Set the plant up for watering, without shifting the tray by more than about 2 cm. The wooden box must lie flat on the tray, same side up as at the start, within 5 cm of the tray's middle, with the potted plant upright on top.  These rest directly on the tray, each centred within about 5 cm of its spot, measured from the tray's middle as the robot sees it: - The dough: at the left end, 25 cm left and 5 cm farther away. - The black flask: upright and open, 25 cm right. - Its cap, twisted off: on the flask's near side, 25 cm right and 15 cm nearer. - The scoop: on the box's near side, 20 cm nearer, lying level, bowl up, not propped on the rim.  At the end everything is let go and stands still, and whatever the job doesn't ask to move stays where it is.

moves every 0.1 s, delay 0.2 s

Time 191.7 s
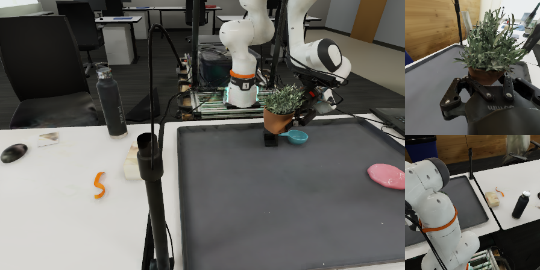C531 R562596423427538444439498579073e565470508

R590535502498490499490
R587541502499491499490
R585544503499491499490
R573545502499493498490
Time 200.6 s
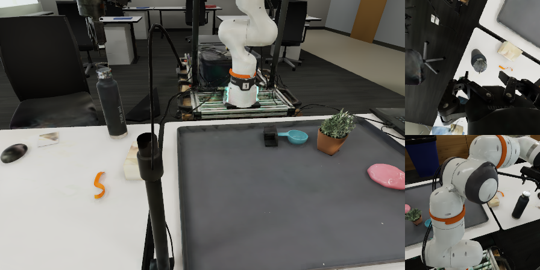C531 R413552460498600499552500415087e525472509

hold
hold
hold
hold
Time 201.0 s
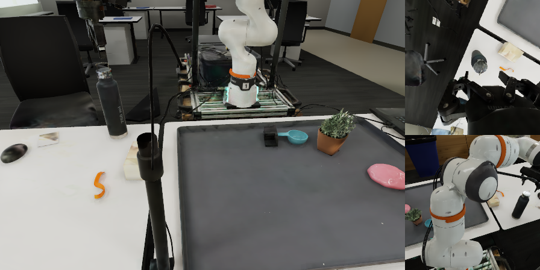C531 R413553460499600501552501415087e524472507

R502500500
R502500500
R502500500
R502499500
R502499500
R502510502
R502520504
R502533504
R500541503
R498540501
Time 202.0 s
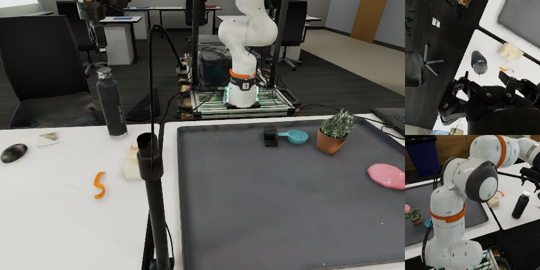C531 R414555460500600501552501414087e524472507

R496537501
R495525501
R494516501
R493509500499498502500
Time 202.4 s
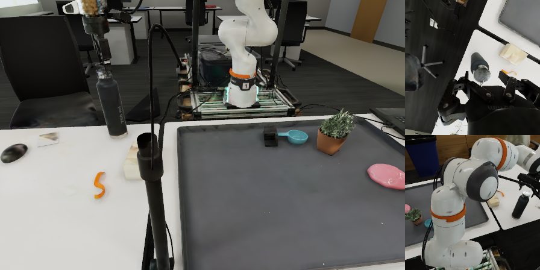C531 R416565461501600501550500414087e524473506

R493506500499498502500
R493505500499498502500
R494506500
R496505500
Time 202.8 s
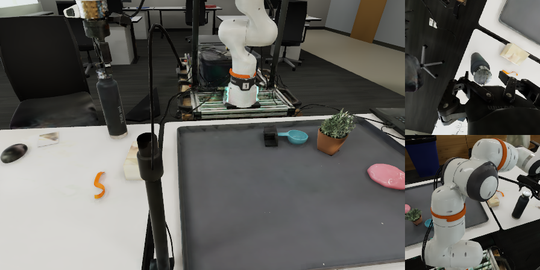C531 R415566461501600500550500414087e523473506

R498503500
hold
hold
hold
